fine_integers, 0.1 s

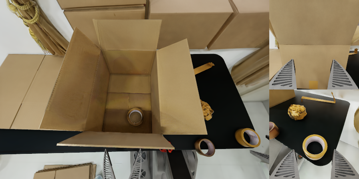R 295 -399 65, 55 34 -77, 52 -85 0, 119. L 275 284 202, 99 1 -15, 1 -100 0, 120. Camera 321 238 698, 40 0 -91, 0 -100 0
29498,-39853,6530,-26818,-7597,-9765,11909,27516,28441,20203,-23737,-140,-20475,12000

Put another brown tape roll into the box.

31406,-39051,4320,-26846,-7573,-9786,12000,27516,28429,20193,-23723,-117,-20477,11968
